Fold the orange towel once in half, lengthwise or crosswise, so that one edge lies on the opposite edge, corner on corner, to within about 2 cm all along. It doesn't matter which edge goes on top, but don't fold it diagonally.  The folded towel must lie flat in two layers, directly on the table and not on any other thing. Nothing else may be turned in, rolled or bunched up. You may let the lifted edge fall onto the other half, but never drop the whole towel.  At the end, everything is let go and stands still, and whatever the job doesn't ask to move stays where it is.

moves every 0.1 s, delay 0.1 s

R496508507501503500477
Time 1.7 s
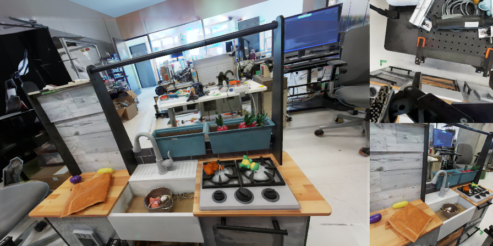C522 R423490288512596476401511495089e405397188

R492516515502507499477
R488526524504511499479
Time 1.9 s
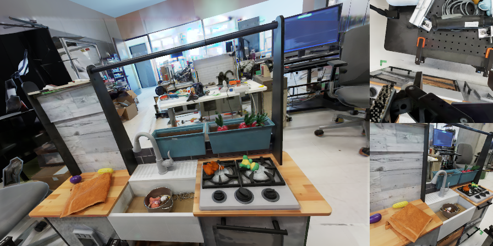C522 R423490289512596476401511496082e405397188

R483534530504513499489
R481537533504515499500
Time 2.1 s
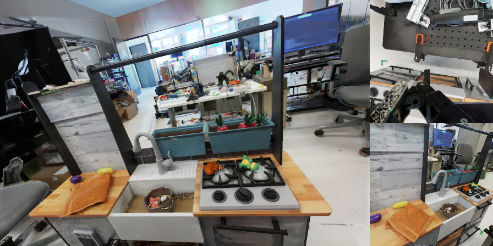C522 R422493292512597478401512501067e405397191

R486528526503511499500
R486528526503512499500
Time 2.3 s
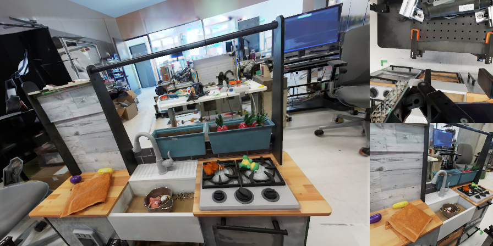C522 R418500297511597479401513508066e405396197

R486528529504513499500
R484530533505515499500
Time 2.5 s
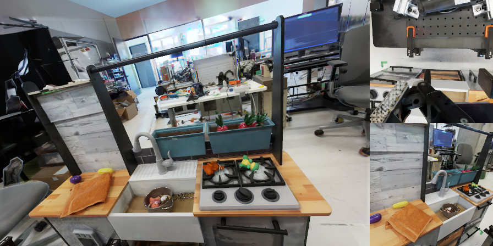C522 R417503299511597479402514512066e405395200

R488523527504512499500
R487525528503512500500
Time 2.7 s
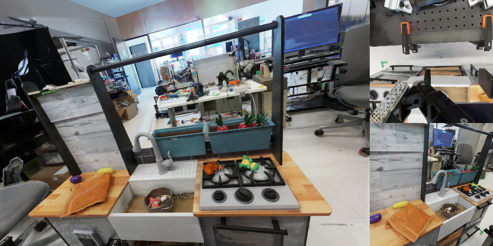C522 R415507303511598481403515519066e406395204

R487526531504513500500
R485530536505515499500
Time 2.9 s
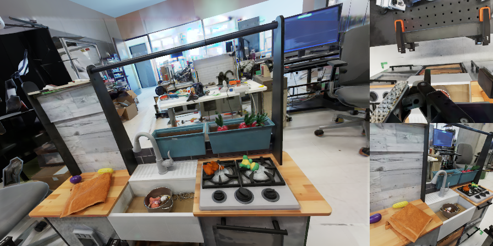C522 R413511306511598482404515524066e406395209

R488524529503512500500
R488526529503512499500
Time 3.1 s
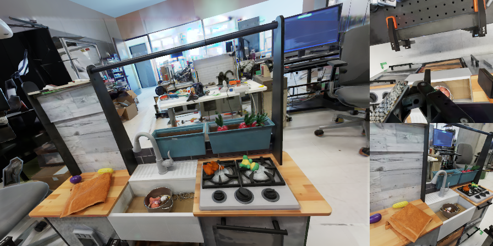C522 R411515310510598484406515530066e406395213

R488527532504513499500
R487531536505515498500
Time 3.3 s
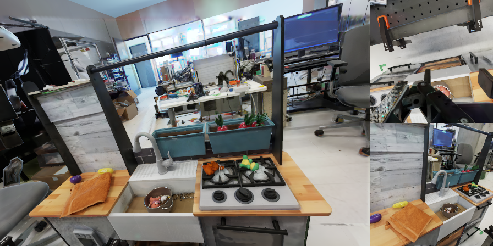C522 R409519313509598485408514536066e407395218

R491524529503511498500
R491526530503511498500
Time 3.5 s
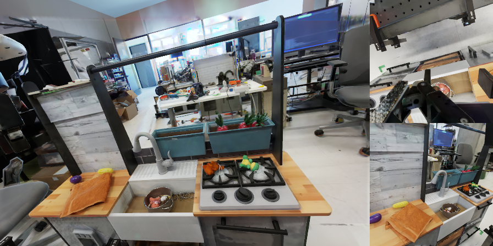C522 R406523317509599487410514542066e407396223

R490528533503512498500
R488531537505514498500
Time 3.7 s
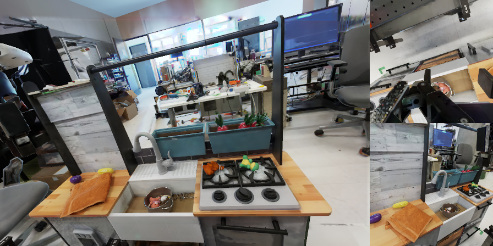C522 R405526320509599487413514547066e408397228

R491525529503511498500
R489527530503511498500
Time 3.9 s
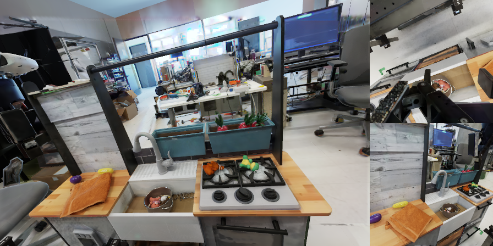C522 R403531324509599489416513552066e408398233

R488529532504512498500
R485532537505514498500
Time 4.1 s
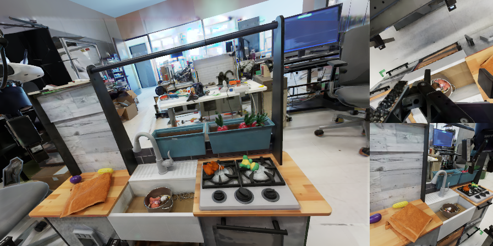C522 R402534327509599490419513557066e409400238

R487526529504511498500
R486528530503511498500
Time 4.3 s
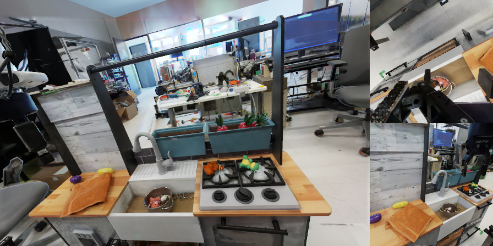C522 R399540332509599492424512564066e409402244

R486529532504512498500
R485533537505514497500
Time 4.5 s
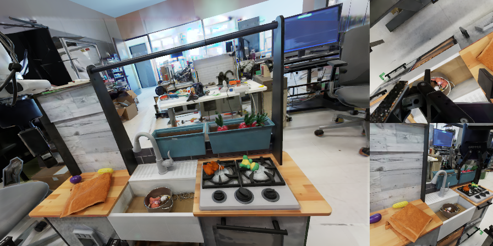C522 R398542335509599492426512566066e409404248

R489526530504510498500
R489529531503511498500
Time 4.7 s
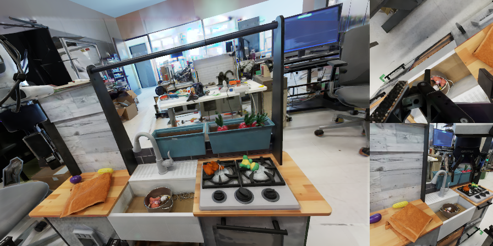C522 R396546339510599494431511571066e409407252

R489530533504512498500
R487533537505514497500
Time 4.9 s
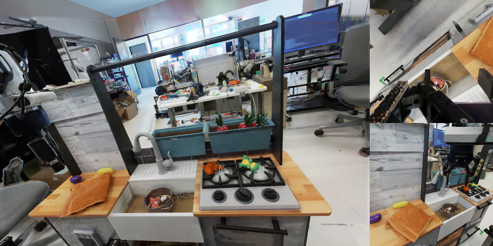C522 R394550342510599495434511575066e409410257

R489527530504510497500
R488530531504511497500
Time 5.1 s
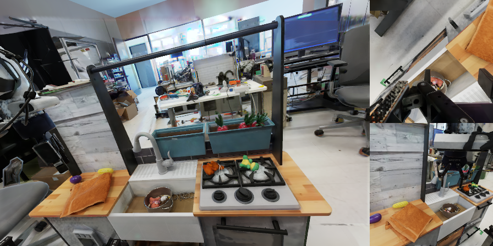C522 R392554346510599496440510579066e408413261

R488531533504512497500
R487534537505514497500
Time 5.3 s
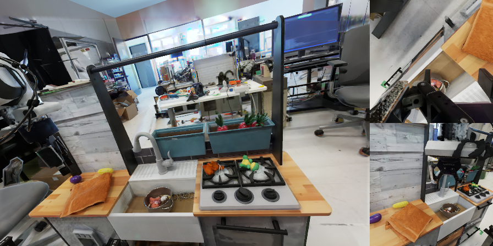C522 R390558349511599497444509582066e406416265

R490527530504510498500
R489530532504510498500
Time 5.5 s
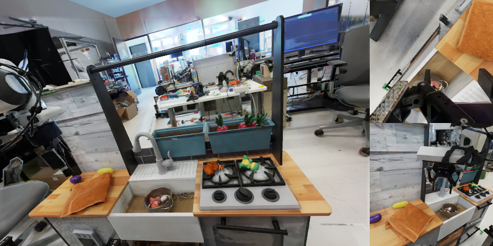C522 R388562353512599498449508586066e405420268

R489531534505511497500
R487534538506513497500
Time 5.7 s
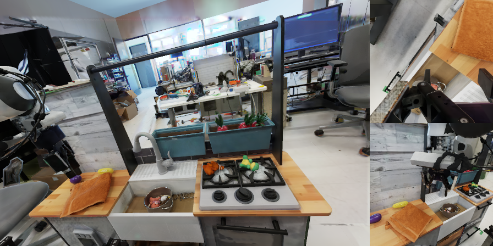C522 R387566356512599498454507588066e403424272

R489528531505510497500
R489527529504510497500
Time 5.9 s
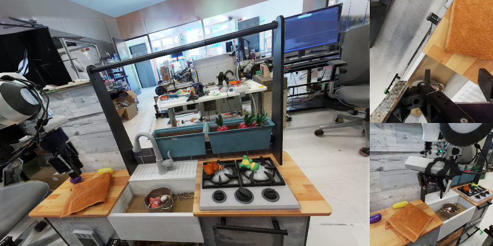C522 R385570360513599500459505591066e401428275

R491525527504509497500
R493522527504509497500
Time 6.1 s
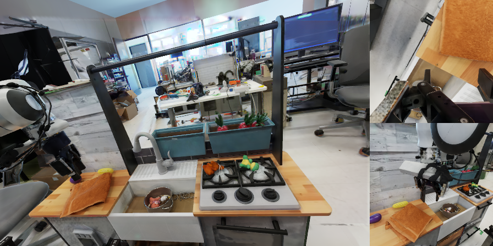C522 R383574363513599501463504593066e399432277

R493520525504508497500
R495515519503506498500
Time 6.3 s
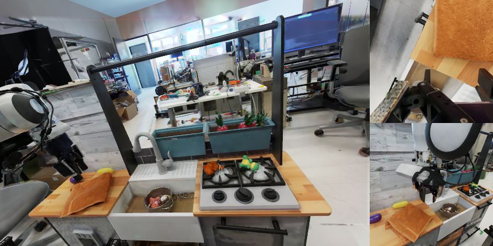C522 R382577366514599502467503594066e397435279

R496513516502505498500
R497511514502505498500
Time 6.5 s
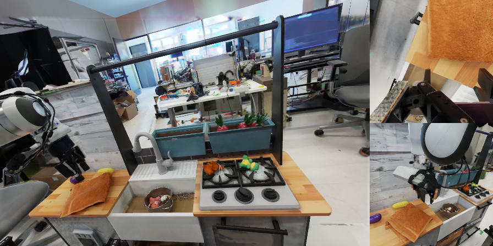C522 R381579368515599502470502595066e396438280

R497510513502504498500
R497510512502504498500
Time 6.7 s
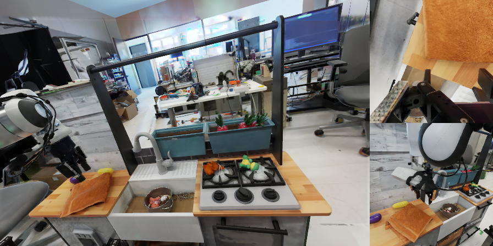C522 R380580370515599503472501596066e395440281

R497509511501504498500
R497509511501504499500
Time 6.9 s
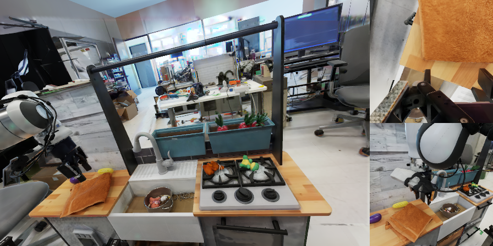C522 R380581371515599504473501596066e395441282

R497509511501504499500
R498507508501503499500
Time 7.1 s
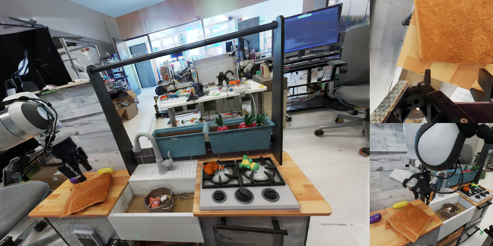C522 R379582372516599504474500597066e394442282

R499505505
R499503504
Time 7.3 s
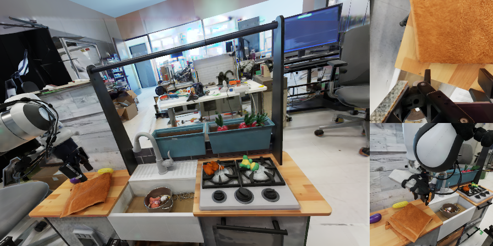C522 R379583373516599504475500597066e394444283

R499502503
R500501503
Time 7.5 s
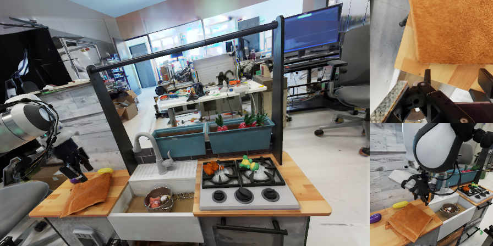C522 R379583373516599504475500597066e394444283

R500501502
R500501502
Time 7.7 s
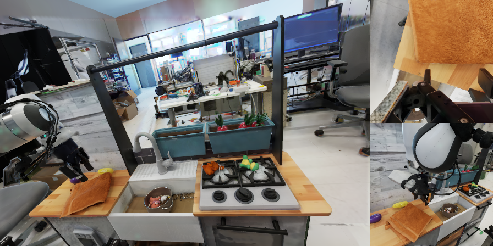C522 R379583374516599505476499597066e394444283

hold
hold
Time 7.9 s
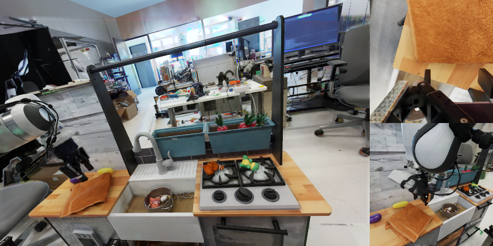C522 R379584374516599505476499597066e393444283

hold
hold
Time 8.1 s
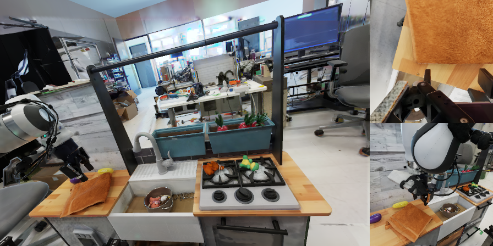C522 R379584374516599505476499597066e393445283

hold
hold
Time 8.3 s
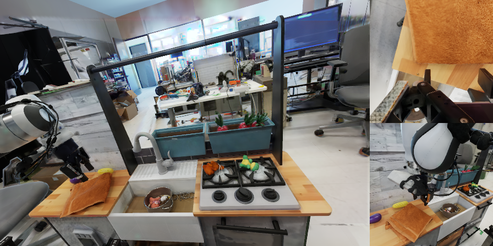C522 R379584374516599505477499597066e393445283

hold
hold
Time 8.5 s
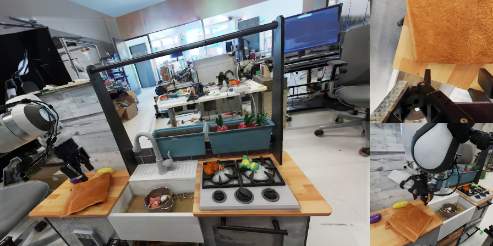C522 R379584374517598505477499597066e393445283

R502509499
R505518499
R508532500
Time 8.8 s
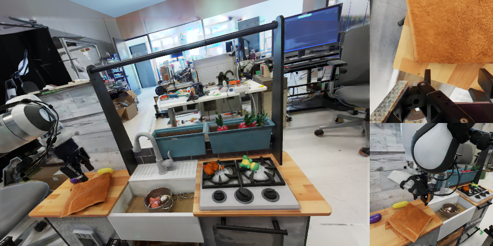C522 R379584374517598504477500597066e393445283

R510543502500499500500
R507537505
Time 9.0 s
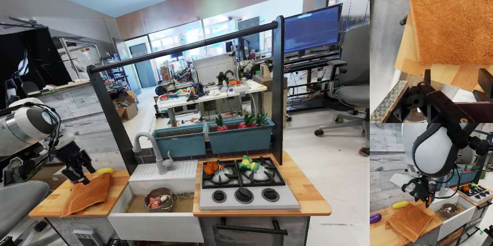C522 R381588373518598503477501597066e393448284

R506538508502498501500
R504535509503497502500
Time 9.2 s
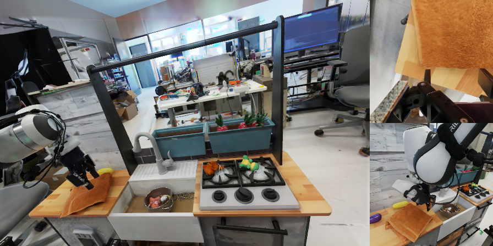C522 R382594372519598502477503597066e393452286

R504532510503497502500
R502525509503497502500
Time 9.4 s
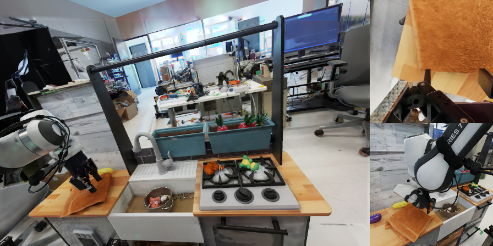C522 R383599372519598502477503597066e392455287

R502522509502497502500
R501519508502497502500
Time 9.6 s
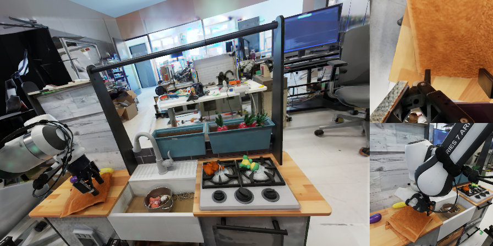C522 R384602372519598502477502597066e392458287

R501517508502497502500
R501515507502497502500
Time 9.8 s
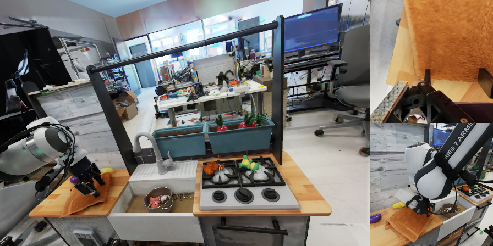C522 R384605373519598502477503597066e392461288

R501514507502497502500
R500513507503497503500
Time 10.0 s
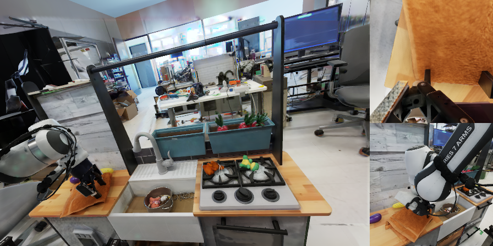C522 R384607373519598502477503597066e392462288

R500513507503497503500
R500514506502497503500
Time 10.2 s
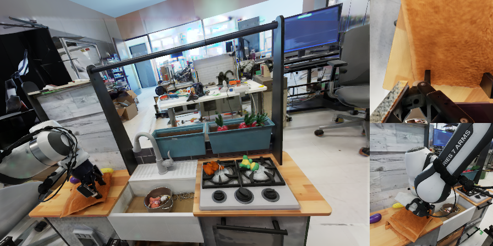C522 R384608373519598502477502597066e392463288

R500513505502497502500
R500513505502497502500
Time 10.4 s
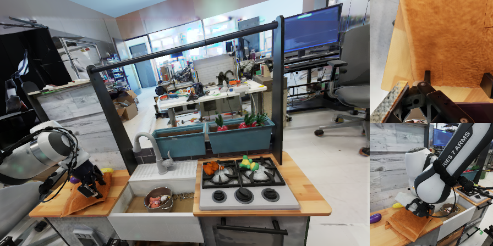C522 R384608373519598502477502597066e392464288

R500512504502497502500
R500512503502497502500
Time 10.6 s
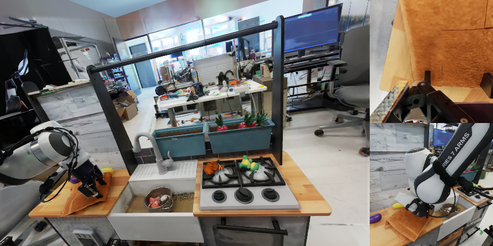C522 R384608374519598503477502597066e392464288

R500511503502497502500
R500511503502497502500
R500511503502497502500
R500511503502497502500
R500511503502497502500
R500511503502497502460
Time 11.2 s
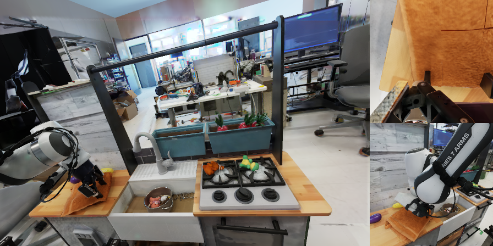C522 R384608374519598503477502597066e392464288

R500511503502497502460
R500512502501497502460
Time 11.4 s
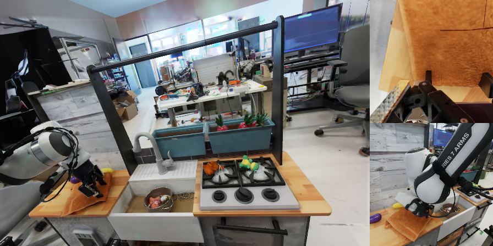C522 R384608374519598503476501597059e392464288

R501513499501497502460
R501514497500497502460
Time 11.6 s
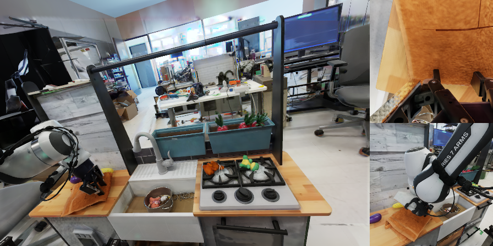C522 R384608375519598504476501597039e392464288

R501514497500497502462
R501513497500498502462
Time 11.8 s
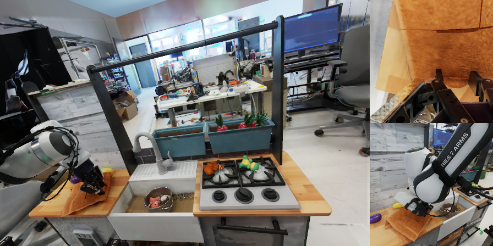C522 R384608375519598504476501597039e392465288

R501513497500498502462
R501513497500498502490
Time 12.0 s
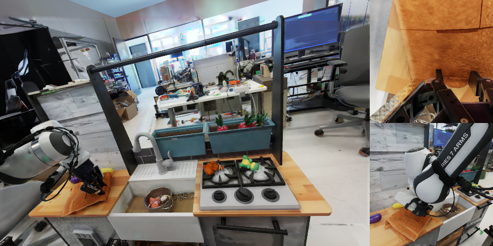C522 R384608375519598504476501597039e392465288

R501513497500498502490
R501513497500498502490
R501513497500498502490
R501513497500498502490
R501513497500498502490
R501513497500498502490
R501513497500498502490
R501513497500498502490
R501513497500498502490
R501513497500498502490
R501513497500498502490
R501503497500498502490
R501492497500498502490
R499480496501498501490
R497469495501498499490
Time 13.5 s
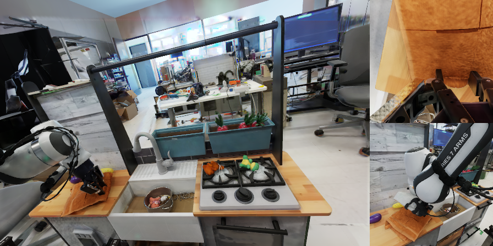C522 R384608375519598504476501597039e392464288

R492460493501498497490
R489455490502498494490
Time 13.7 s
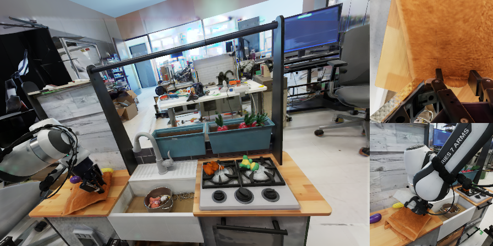C522 R383605376519598505476500597039e391462288

R485456486501499492490
R483459483501499491490
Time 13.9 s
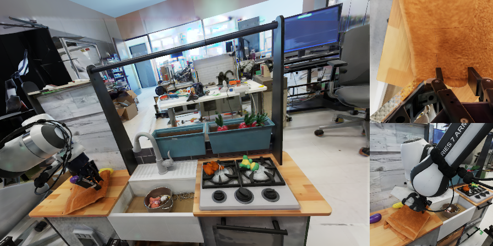C522 R381599377521598506475499597039e389459287

R479465482502499491490
R478470482502499491490
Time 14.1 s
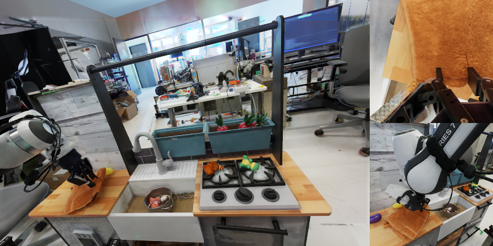C522 R377594376525597507475500597039e385455285

R477478481502499490490
R475483481502500490490
